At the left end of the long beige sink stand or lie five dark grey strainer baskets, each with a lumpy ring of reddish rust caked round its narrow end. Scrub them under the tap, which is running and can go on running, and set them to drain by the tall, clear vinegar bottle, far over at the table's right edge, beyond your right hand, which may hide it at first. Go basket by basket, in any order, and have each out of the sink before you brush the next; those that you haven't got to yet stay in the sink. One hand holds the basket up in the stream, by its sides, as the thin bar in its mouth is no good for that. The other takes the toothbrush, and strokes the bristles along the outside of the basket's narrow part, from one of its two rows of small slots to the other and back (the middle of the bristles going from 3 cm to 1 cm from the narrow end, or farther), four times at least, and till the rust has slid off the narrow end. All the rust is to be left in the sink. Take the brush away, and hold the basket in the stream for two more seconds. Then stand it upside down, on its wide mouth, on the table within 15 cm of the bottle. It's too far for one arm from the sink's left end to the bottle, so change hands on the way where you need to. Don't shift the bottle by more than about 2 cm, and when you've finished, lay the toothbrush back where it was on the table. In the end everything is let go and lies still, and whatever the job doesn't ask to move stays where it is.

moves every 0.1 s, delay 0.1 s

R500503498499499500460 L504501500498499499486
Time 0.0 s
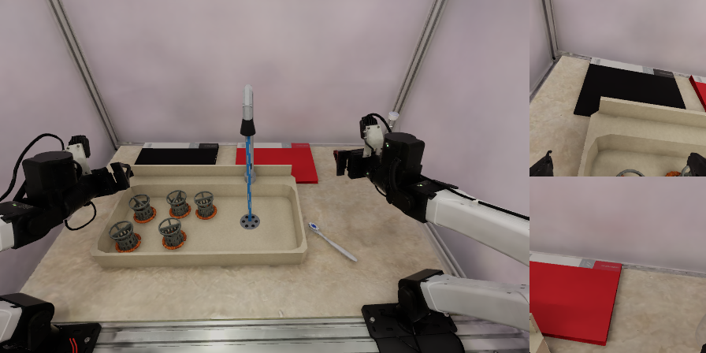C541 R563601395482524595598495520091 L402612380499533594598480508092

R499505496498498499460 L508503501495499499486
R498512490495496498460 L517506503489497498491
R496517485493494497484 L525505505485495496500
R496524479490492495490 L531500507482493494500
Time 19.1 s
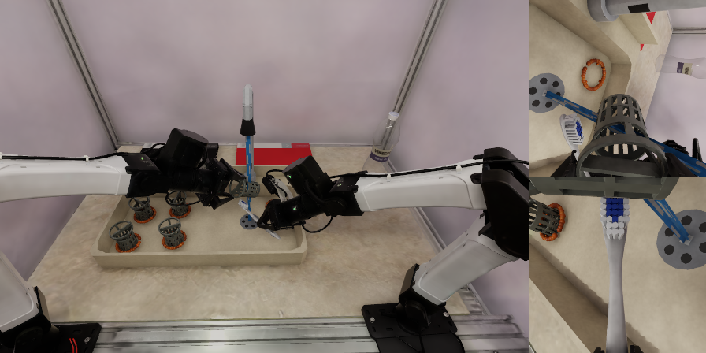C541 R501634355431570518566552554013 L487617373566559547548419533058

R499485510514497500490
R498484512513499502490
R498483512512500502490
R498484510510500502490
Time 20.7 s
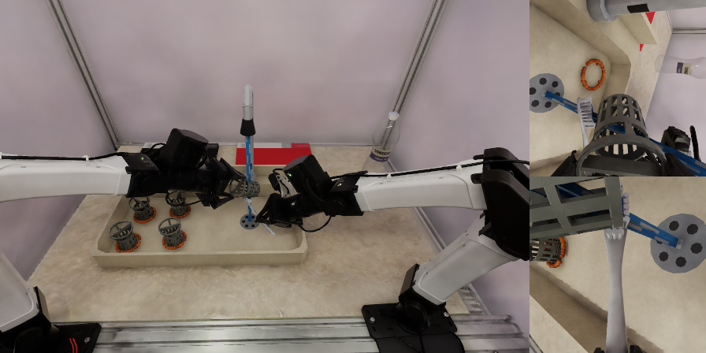C541 R500632357430568524571562533013 L487617373566558547548419533058

R500491500
R500491500
R500494499
R501497499
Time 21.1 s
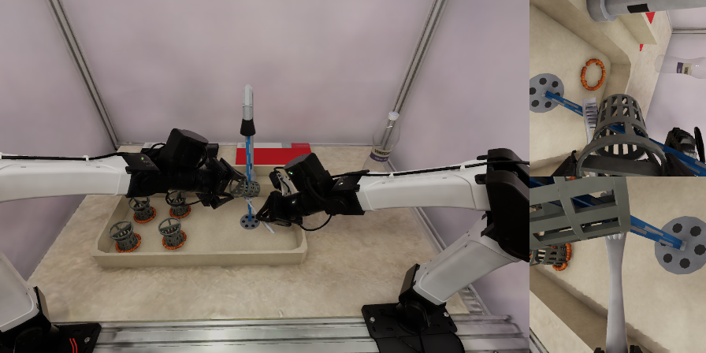C541 R500630358429566525571564531013 L487617373566558547548419533058

L499502499
L498502499
L499502499
L498502499
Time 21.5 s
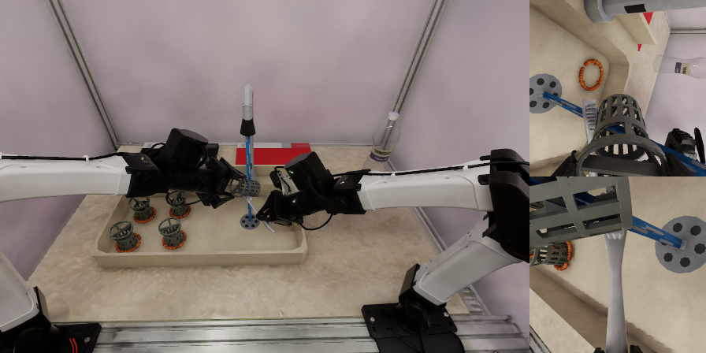C541 R500630358429566525571564531013 L487617373567558547547418533058

L498502499
L498502499
L498502499
L499502499
L498502499
L499502500
L499501499
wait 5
R501499501
R501498501
R501498501515487495490
R500498501529474490490
R500497501534470489490
R499496501533471490490
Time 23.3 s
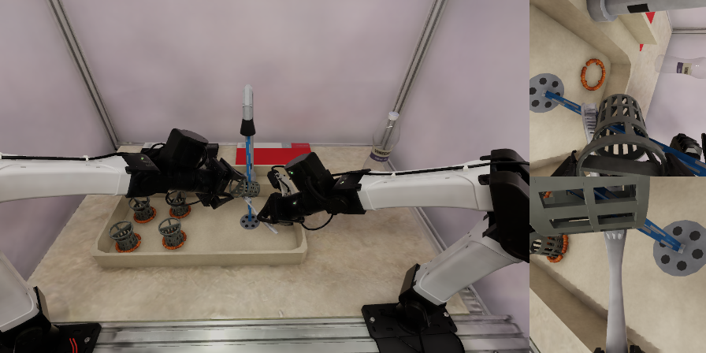C541 R501631357430568524569556546013 L487617373566558547548419533058

R499496501523480493490
R499496502515487496490
R499496502493507504490
R499496502475524511490
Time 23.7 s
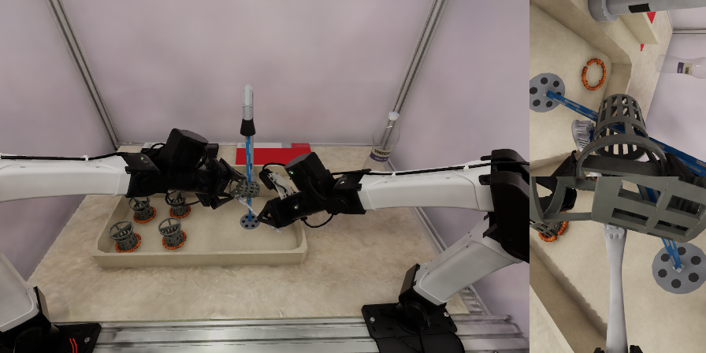C541 R501631357430568524562540567013 L487617372566559547548419534058

R499496502468531514490
R498495502468531514490
R498495503478522511490
R499495503487514507490
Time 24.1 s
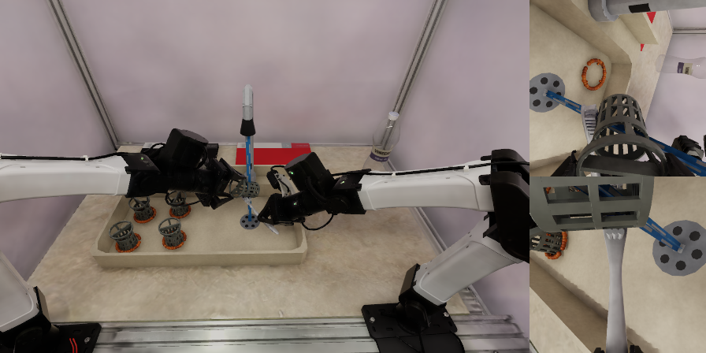C541 R501631357430568524571559540013 L487617372566559547548419534058

R499495503509494499490
R499495503528477492490
R499495503534471490490
R498495503534470490490
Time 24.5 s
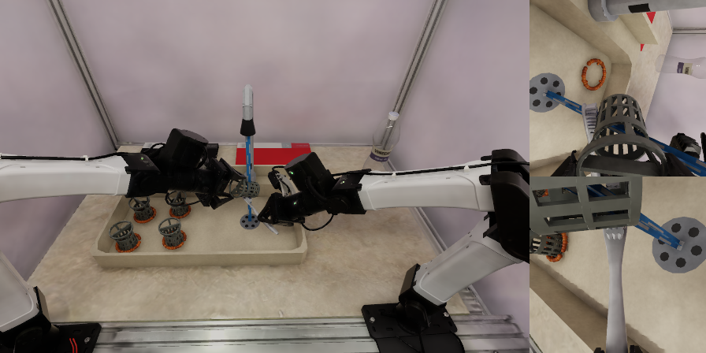C541 R501631357431568524570556544013 L487617372566559547548419534058

R498495503525479493490
R498495503516487496490
R498495503494507505490
R498495502475524512490
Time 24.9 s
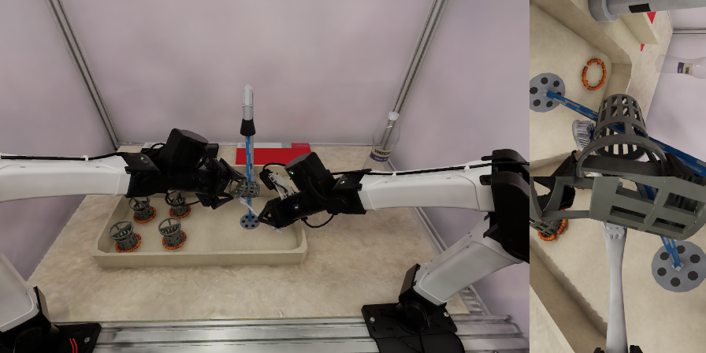C541 R501631357431568524562540567013 L487617372566559547548419534058

R498495502469530514490
R498495502469530514490
R498495503478521511490
R498495503487514507490
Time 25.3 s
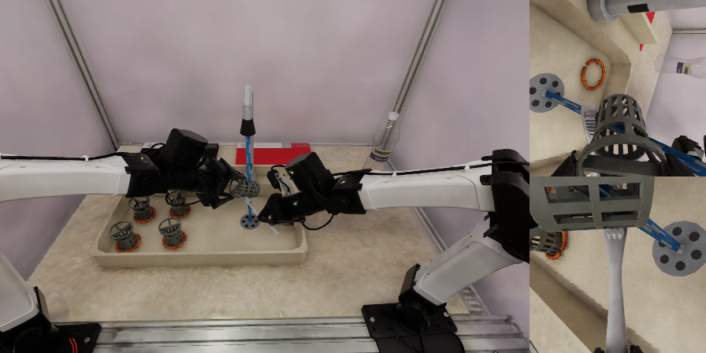C541 R501630357430568524571558540013 L487617373566558547548419533058

R499496503508494499490
R499496503527477492490
R499496503534471490490
R498495503534470490490
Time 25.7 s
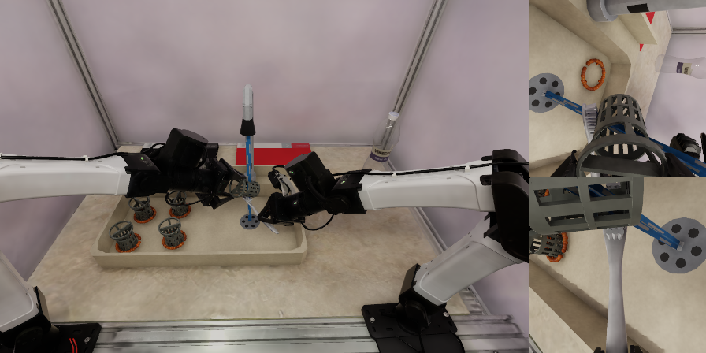C541 R501630357430568524570556544013 L487617373566558547548419533058

R498495503524479493490
R499495503516487496490
R498496502494507505490
R499496502475524512490
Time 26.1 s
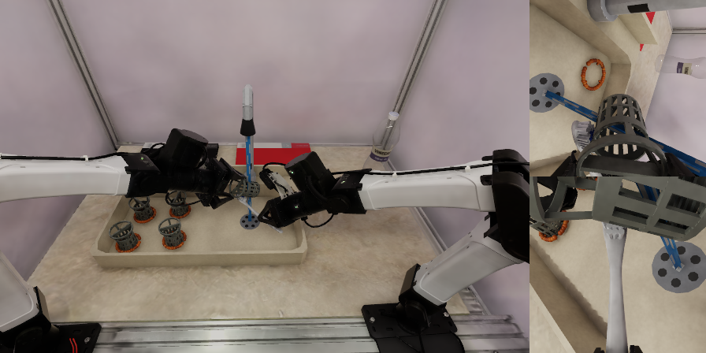C541 R501630357430568524562540567013 L487617373566558547548419533058

R499496502468530514490
R499496502468530514490
R499496503478522510490
R499496503486514507490
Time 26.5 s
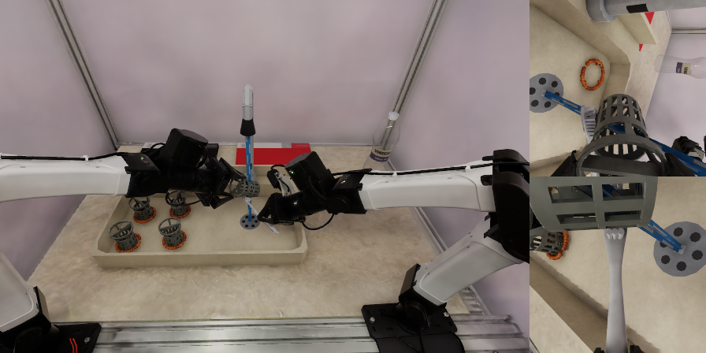C541 R501630357430568524570559540013 L487617373566558547548419533058

R499496503508494499490
R499496503527477492490
R499496503534471489490
R499496503534470489490
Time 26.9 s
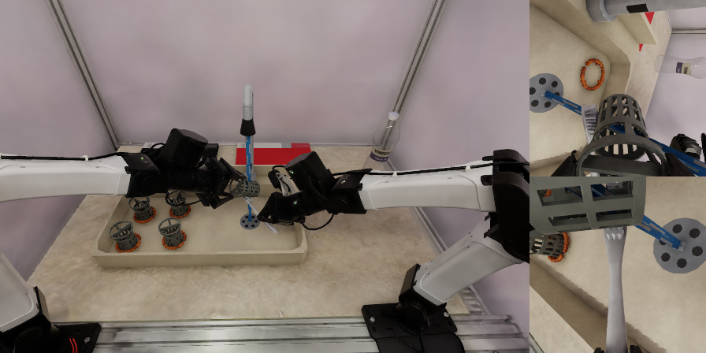C541 R501630357430568524570556544013 L487617373566558547548419533058

R499496503525479493490
R499496503516487496490
R499496503509493499490
R499496503506496500490
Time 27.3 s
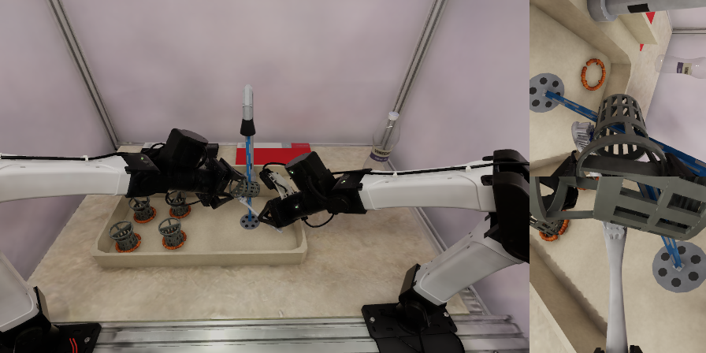C541 R501630357430568524562540568013 L487617373566559547548419533058

R499496503504498501490
R499496503503499501490
R499497503
R498497503
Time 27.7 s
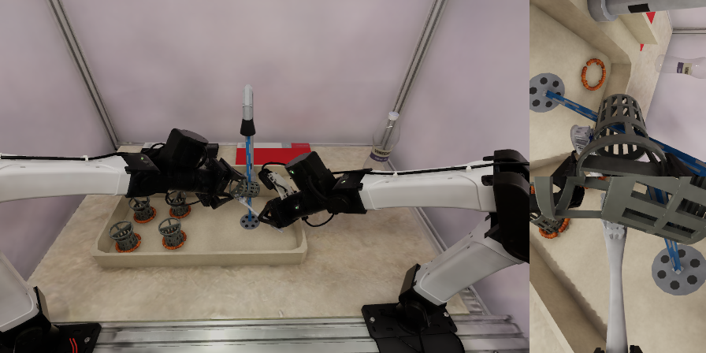C541 R501630357430568524560537571013 L487617373566559547548419533058

R498497502
R498497502
R498497502
R498497502
R498497502
R499497502
R499498502
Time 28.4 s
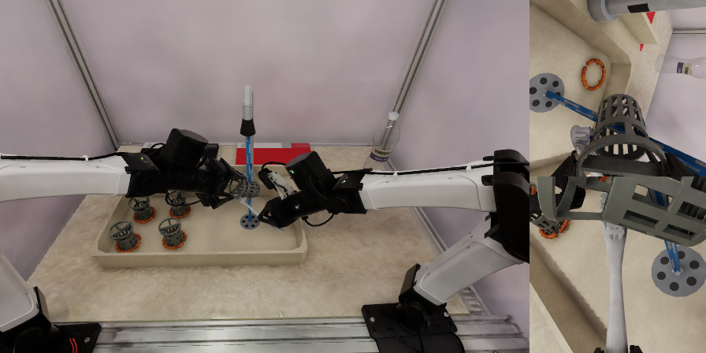C541 R501630357430567524560537571013 L487617373566558547548419533058

R499498502
R499498501
hold
hold
